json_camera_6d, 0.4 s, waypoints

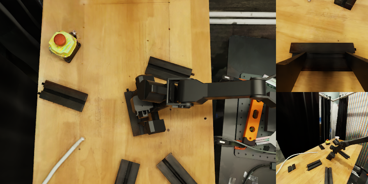R 1 57 1109, -56 27 78, -21 -96 18, 86. Camera 1124, 0 -18 -98
{"arm": {"position": [0.001, 0.057, 1.109], "rotation": [-0.798, 0.063, -0.600, -0.212, -0.960, 0.181], "gripper": 0.086}}

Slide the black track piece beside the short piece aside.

{"arm": {"position": [0.021, 0.052, 1.110], "rotation": [-0.776, 0.191, -0.602, -0.361, -0.916, 0.176], "gripper": 0.086}}
